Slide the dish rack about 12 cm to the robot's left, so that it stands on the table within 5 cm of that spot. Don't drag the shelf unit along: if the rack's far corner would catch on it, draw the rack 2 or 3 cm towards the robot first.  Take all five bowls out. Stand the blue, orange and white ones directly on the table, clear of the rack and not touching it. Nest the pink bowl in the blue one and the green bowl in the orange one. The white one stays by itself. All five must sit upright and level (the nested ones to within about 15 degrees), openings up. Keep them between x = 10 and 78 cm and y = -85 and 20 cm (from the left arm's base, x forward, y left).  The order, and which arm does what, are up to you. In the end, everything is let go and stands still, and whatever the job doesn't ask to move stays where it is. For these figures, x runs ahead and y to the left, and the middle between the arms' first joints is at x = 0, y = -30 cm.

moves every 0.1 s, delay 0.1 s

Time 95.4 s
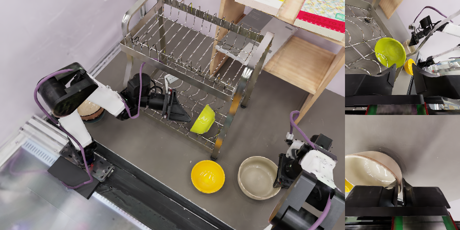C559 R587741323487597519596517478022 L517713375599512489502425433046

R504498506 L522499500
R506497509503500498500 L522503497
R506497510503500498500 L520506497
R507483508503500498500 L519505498
R507469507503500498500 L518502499
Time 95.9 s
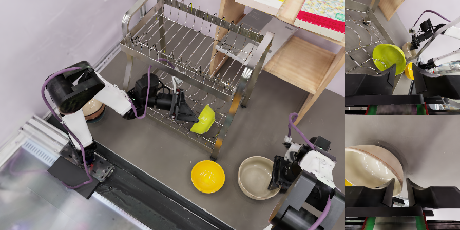C559 R586741321486598517596518477036 L524713374599512490503425434046

R505456506504499499500 L514500499
R501448501505497500500 L509499500
R498456498504497501500 L505498501
R491462500509493503500 L504498500501499500460
R484470503512488506500 L504498500501499500460
